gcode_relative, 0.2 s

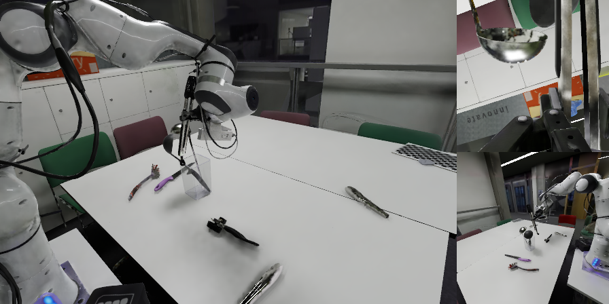R 582 92 372, 0 94 -33, -95 11 30, 29. Camera 33 -653 643, 65 63 -42, 68 -73 -5

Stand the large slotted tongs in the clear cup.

G91 G1 X-0.1 Y5.7 Z0.3 A2.0 B-5.4 C5.0 S0.2
